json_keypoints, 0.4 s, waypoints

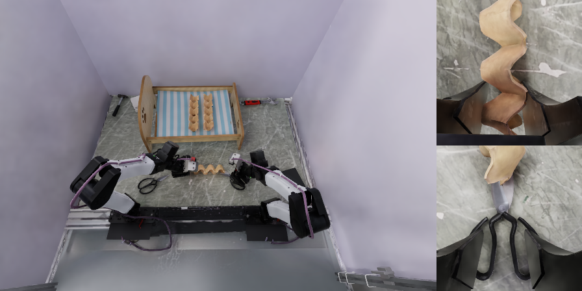R 191 -169 19, 26 64 -72, 91 -40 -3, 54. L 218 81 23, 15 -67 -73, -98 -1 -19, 43. Camera -193 -20 974, 51 -5 -86, 0 -100 6
{"right": {"points": [159.6, -246.2, 105.7, 157.1, -154.1, 20.3, 224.9, -184.0, 18.3]}, "left": {"points": [200.6, 161.4, 110.9, 187.6, 81.0, 17.4, 249.1, 81.9, 29.0]}}

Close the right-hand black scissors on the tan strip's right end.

{"right": {"points": [165.9, -264.2, 105.9, 157.7, -172.4, 20.5, 227.7, -197.2, 19.4]}, "left": {"points": [215.7, 177.7, 118.3, 197.6, 97.4, 26.1, 256.7, 98.1, 33.1]}}
